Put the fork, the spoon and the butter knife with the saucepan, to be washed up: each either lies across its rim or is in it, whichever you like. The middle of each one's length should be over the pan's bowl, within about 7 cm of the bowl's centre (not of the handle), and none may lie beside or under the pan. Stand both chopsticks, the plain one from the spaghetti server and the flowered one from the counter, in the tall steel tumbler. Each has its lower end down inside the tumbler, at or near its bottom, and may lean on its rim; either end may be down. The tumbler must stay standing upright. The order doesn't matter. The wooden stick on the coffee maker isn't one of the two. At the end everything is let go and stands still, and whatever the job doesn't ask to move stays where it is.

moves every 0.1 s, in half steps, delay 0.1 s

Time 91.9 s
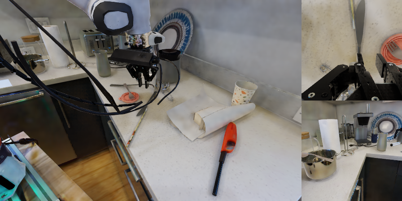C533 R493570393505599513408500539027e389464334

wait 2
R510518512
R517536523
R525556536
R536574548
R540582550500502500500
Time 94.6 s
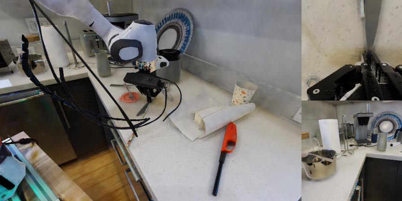C533 R499595403506599513408500540011e403473348

R496500498
R496500498
R496500498
R496500498
R484498487
R474496475
R462494464
R451492455
R449480452
R450466453
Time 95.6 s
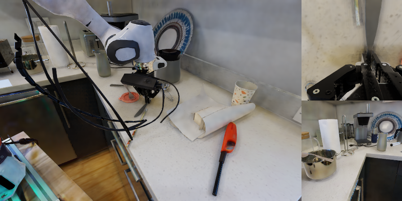C533 R496595401505599513409500540011e401471346

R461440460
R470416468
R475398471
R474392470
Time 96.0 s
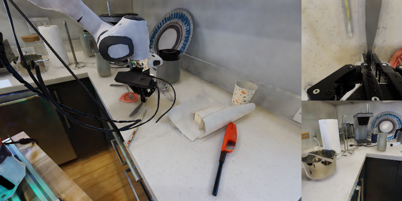C533 R492590397506599514408500539011e396468341

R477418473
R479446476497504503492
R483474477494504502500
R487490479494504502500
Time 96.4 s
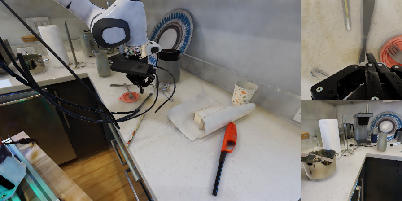C533 R490579396506599515408500538000e390465336

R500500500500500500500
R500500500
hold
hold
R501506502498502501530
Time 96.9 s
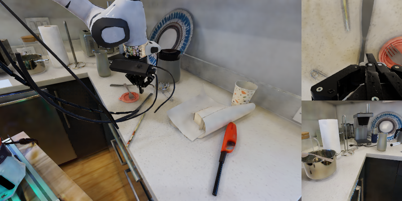C533 R490579396506599515408500538000e390465336

R503514503496502501530
R504534505490506503527
R506552508484508506518
R508560509485508505509
